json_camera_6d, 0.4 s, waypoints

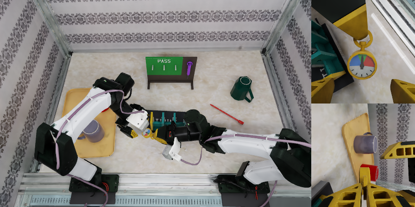R 2 128 865, -92 14 37, -38 -59 -71, 4. L -60 93 871, 53 62 58, -55 77 -32, 62. Camera 963, -3 -51 -86
{"right": {"position": [0.002, 0.128, 0.865], "rotation": [-0.123, 0.793, -0.596, -0.377, -0.593, -0.711], "gripper": 0.004}, "left": {"position": [-0.060, 0.093, 0.871], "rotation": [0.645, 0.149, -0.750, -0.554, 0.767, -0.324], "gripper": 0.062}}

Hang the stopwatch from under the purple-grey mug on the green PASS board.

{"right": {"position": [0.002, 0.127, 0.865], "rotation": [-0.126, 0.794, -0.595, -0.378, -0.593, -0.711], "gripper": 0.000}, "left": {"position": [-0.044, 0.106, 0.882], "rotation": [0.638, 0.149, -0.756, -0.554, 0.770, -0.316], "gripper": 0.061}}
